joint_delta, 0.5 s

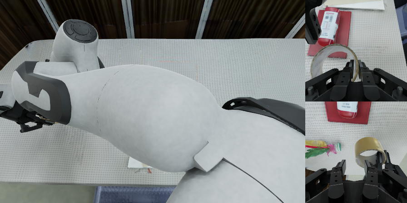R joints 45 21 3 -111 36 149 65, 438 295 202, 1 49 -87, -100 0 0, 38. L joints 1 -6 27 -150 -30 126 94, 360 338 136, 0 -50 -86, -100 0 0, 9. Camera 120 -24 835, 42 1 -91, 3 -100 0

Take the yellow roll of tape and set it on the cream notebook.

R494522514511518517485500 L500500500500500500500491
